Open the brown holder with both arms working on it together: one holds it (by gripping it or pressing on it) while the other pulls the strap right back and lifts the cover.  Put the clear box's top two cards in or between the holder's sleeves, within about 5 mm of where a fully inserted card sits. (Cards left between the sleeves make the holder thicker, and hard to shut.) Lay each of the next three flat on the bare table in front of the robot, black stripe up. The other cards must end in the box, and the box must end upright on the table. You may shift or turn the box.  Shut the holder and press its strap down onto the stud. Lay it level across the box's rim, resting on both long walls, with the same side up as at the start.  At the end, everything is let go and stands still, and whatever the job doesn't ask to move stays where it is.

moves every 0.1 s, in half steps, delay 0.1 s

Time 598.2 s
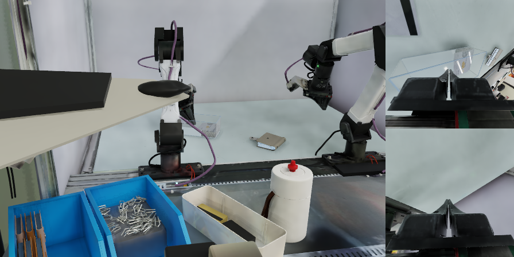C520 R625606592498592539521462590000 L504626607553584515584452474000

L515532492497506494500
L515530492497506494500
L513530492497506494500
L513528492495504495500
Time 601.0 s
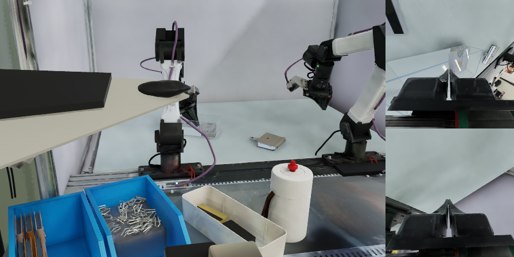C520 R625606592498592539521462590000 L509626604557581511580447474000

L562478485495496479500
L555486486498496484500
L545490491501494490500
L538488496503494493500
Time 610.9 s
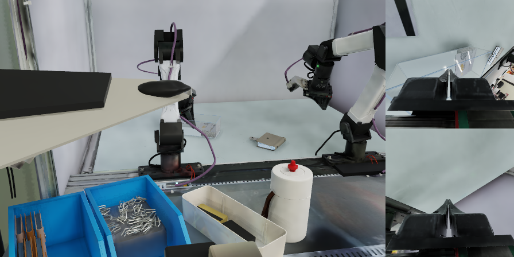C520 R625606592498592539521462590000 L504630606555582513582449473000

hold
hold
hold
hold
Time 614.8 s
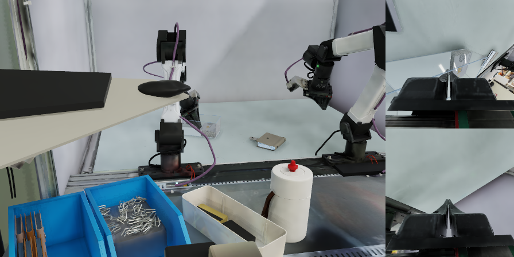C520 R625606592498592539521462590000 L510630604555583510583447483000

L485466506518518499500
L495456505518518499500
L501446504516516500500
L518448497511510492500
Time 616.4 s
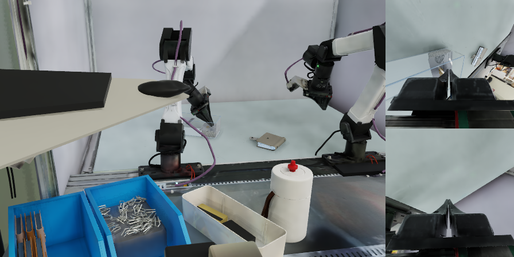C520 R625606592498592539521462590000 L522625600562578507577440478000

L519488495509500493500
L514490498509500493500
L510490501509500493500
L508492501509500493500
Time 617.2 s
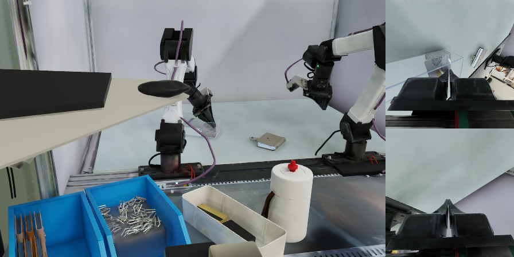C520 R625606592498592539521462590000 L524627600563577508577440479000

L506488499507502495500
L506488499507502495500
L506488499507502495500
L504488499505502495500
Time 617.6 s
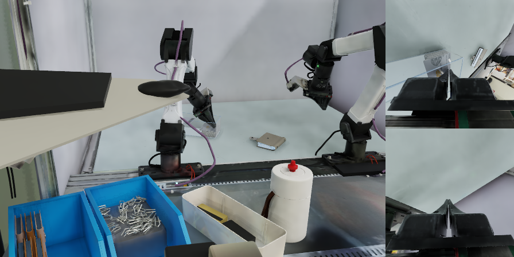C520 R625606592498592539521462590000 L524626599563577509577440478000

L504492501503502495500
L502496502
hold
hold
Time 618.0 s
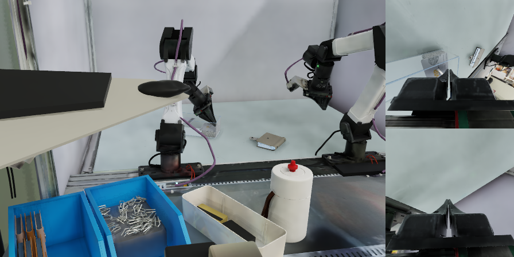C520 R625606592498592539521462590000 L525625600565575510575439476000

hold
L498504500
L498504500
L498504500
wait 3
L498506500
L498510500
L500512500
L500514500
L500516500
L498516500
L500516498
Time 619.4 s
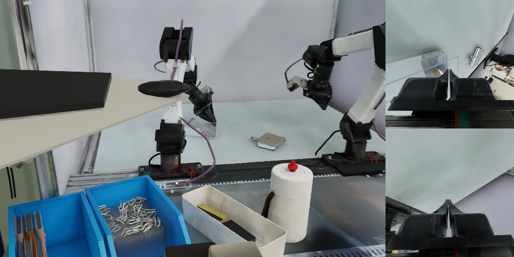C520 R625606592498592539521462590000 L525625600565575510575438475000

L500516498
L496516499498498500500
L492516499
L494514499
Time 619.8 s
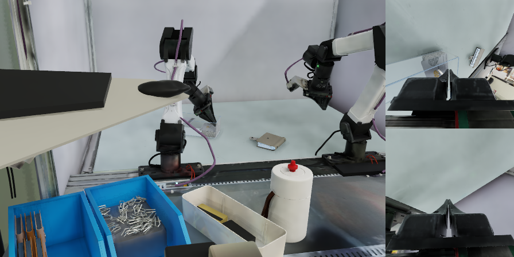C520 R625606592498592539521462590000 L525625600565575510575439475000

L495512497
L496512499
L496512499
L496512499
L498510498
L498508498
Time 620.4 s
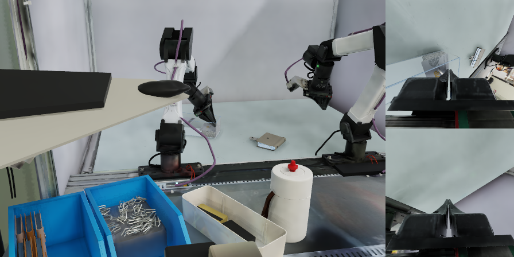C520 R625606592498592539521462590000 L525626600565575510575439475000

L498506498
L498504498
hold
hold
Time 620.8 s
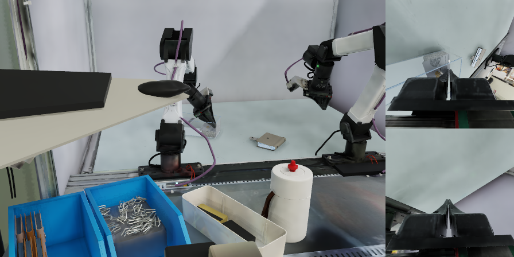C520 R625606592498592539521462590000 L525627600565575510575438476000

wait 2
L506498497
L511498494500502500500
L511498494
L510498497
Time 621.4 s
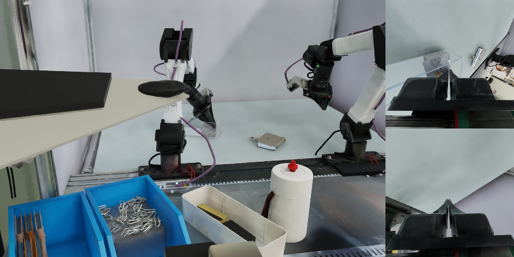C520 R625606592498592539521462590000 L525627599565575510575438476000

L508496499
L506498499502504502500
L506498497504506501500
L506498497504506501500
L504498497504506501500
L504498499
L504498499
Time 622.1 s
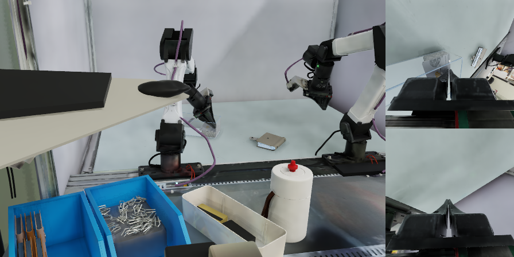C520 R625606592498592539521462590000 L525627600565575510575439474000

L504498499
hold
hold
hold
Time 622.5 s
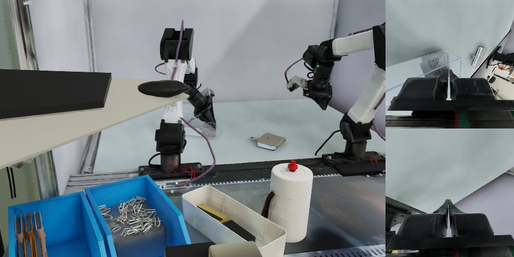C520 R625606592498592539521462590000 L526627599565575509574439473000

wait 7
L498498502
L496498503500498500500
L496496503498494500500
L498496502494492499500
L498496502494492499500
L498496502496492499500
L496496503496492501500
L494496503496492501500
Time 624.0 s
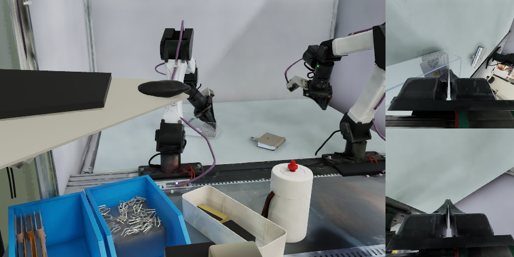C520 R625606592498592539521462590000 L526627599565575509575439474000

L494496503498494500500
L496498503
L496498503
L496498503
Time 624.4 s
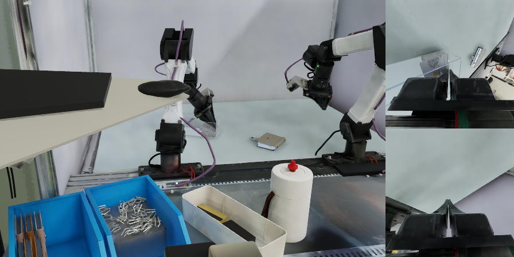C520 R625606592498592539521462590000 L526627599565575509575438476000

L496498503
L496498503
L496498503
L496498503
L496498503
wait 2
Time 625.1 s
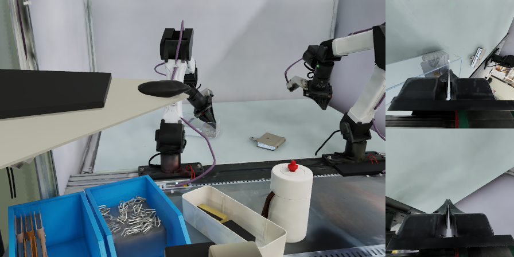C520 R625606592498592539521462590000 L525627599565576510575438477000

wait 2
L498498502
L494498503
L490498503500498500500
L489498506
L489498506500496500500
L489498506
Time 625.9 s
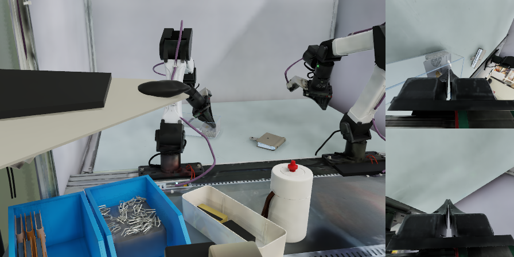C520 R625606592498592539521462590000 L524627600565576511576438478000

L492498503
L496498501
hold
hold
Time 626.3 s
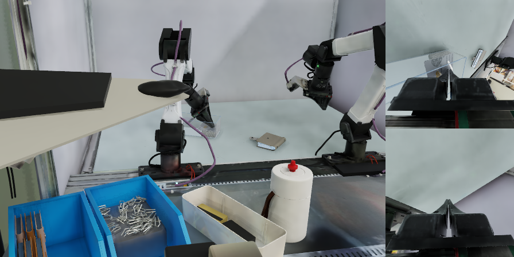C520 R625606592498592539521462590000 L523627601564576512576438479000

hold
L498498500500500500500
L492498503500498500500
L488498504
L487498506500496500500
L487500506
L486500504500496500500
L490500503
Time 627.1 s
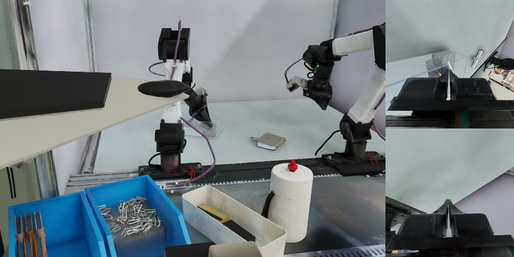C520 R625606592498592539521462590000 L521627601564576513576439481000

L494500503
hold
hold
hold
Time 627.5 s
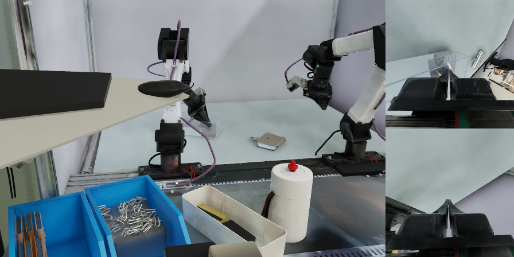C520 R625606592498592539521462590000 L520627602564576514577438482000

L502500500494494499500
L504498499490488497500
L504498499490488497500
L502498500492490497500
L510500497494498499500
L517500493
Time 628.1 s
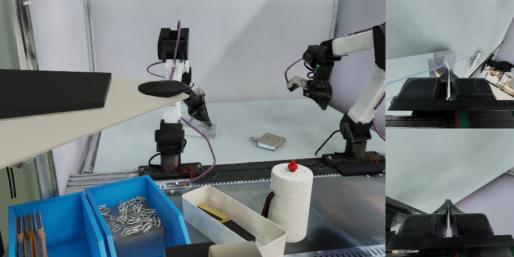C520 R625606592498592539521462590000 L520626602564576514577437487000

L517500493
L517500493498504498500
L521500491498506500500
L525500488500508500500
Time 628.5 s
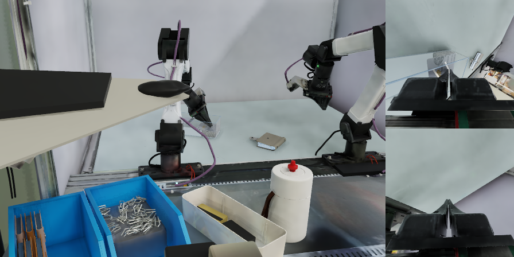C520 R625606592498592539521462590000 L521626602564576514577437488000

L521500491500506500500
L515500494
L507502495502506500500
L506502497506510501500
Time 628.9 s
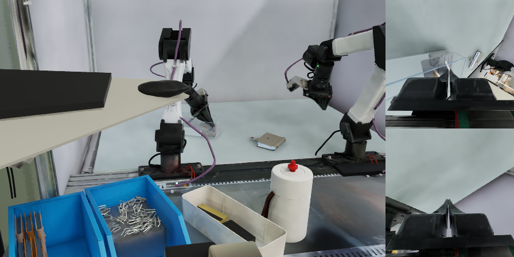C520 R625606592498592539521462590000 L523626601564576512577437486000

L504504497508512501500
L504504497510516503500
L504504497510514501500
L504502497506510501500
L502502498504508501500
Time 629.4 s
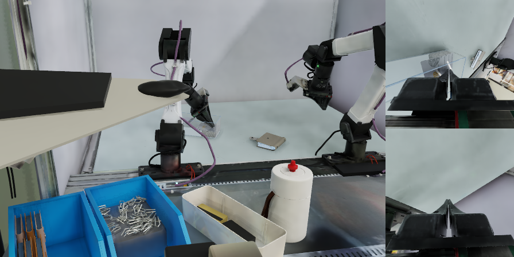C520 R625606592498592539521462590000 L522627601564576512576438481000

L498502500504504499500
hold
hold
hold
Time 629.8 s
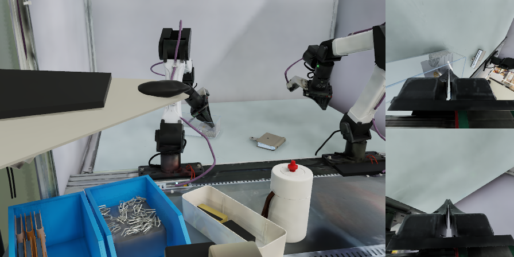C520 R625606592498592539521462590000 L522627601564576512576438480000

hold
L502502498506508501500
L500504500508512501500
L500504500508510501500
L498502500506506501500
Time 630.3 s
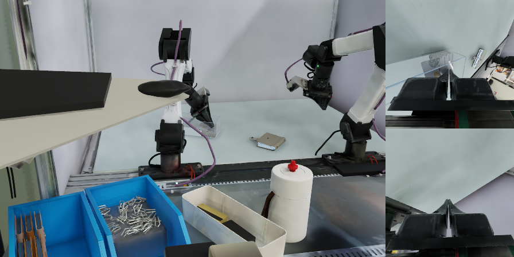C520 R625606592498592539521462590000 L522627601564576512576439476000

hold
hold
hold
hold
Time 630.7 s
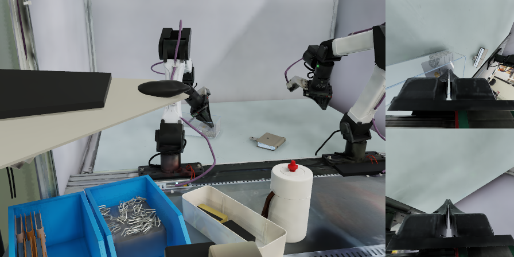C520 R625606592498592539521462590000 L522627601564576512576440474000

hold
L500504498502504500500
L498504498504506499500
hold
hold
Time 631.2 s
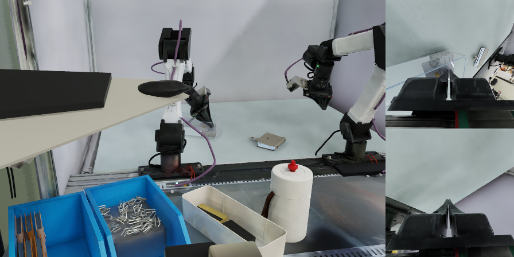C520 R625606592498592539521462590000 L522627601564576513575441471000

L502502498
L504502497
L502502498
hold
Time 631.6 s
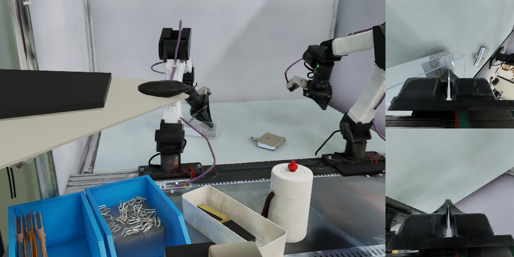C520 R625606592498592539521462590000 L522627601564575513575441470000

hold
L504502497
L504502497
L502502498
hold
L498502498498498500500
L494502501
L492502501498496500500
L488502504
L486502504
L482502505498494500500
L486502504498494500500
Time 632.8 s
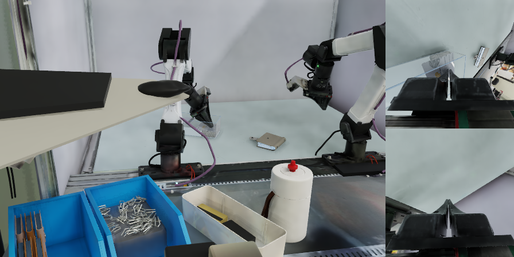C520 R625606592498592539521462590000 L521627601565575513575441470000

L490502501
L492502501
L494502501
L494502501
L494502503
L494502503
L496502501
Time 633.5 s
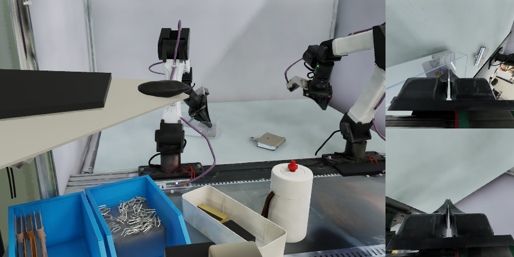C520 R625606592498592539521462590000 L520627602565575513575440471000

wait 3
L494502503
L492502503
L492502503
L494502503
L496502501
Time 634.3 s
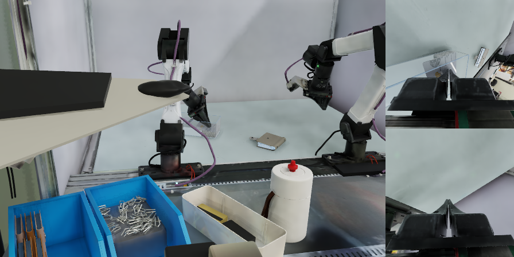C520 R625606592498592539521462590000 L519627602565575514575440472000

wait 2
L499496496492500501500
L501488492486500500500
L501480494488500500507
L502476498492502499507
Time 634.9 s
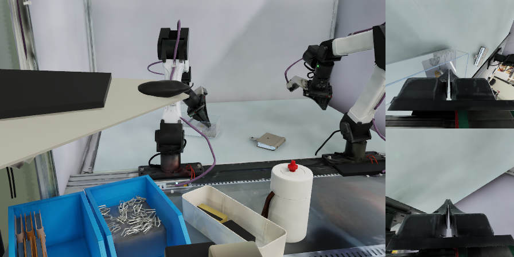C520 R625606592498592539521462590000 L519626601565575512575439474000

L475480506494500499514
L446480516496500499511
L421490526498502498516
L417502524498504498509
